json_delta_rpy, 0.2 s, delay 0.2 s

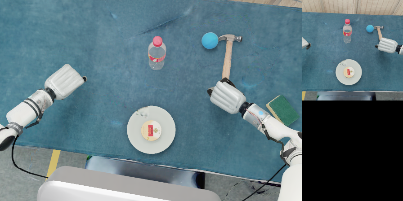R 487 -253 107, 29 -14 -95, 14 98 -10, 27, tips -32 100 113, -52 125 135, -39 79 76, -54 83 61, -64 75 55. L 412 267 148, 2 3 -100, 77 -64 0, 41, tips -3 86 132, 13 123 148, 18 84 88, 28 75 78, 50 74 68. Camera 225 -26 1107, 18 2 -98, 13 -99 0

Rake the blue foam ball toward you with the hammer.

{"right": {"position": {"x": -15.6, "y": -2.9, "z": -0.7}, "rotation": {"roll": 0.0, "pitch": -0.2, "yaw": 2.5}, "grip": 0.00}, "left": {"grip": 0.44}}
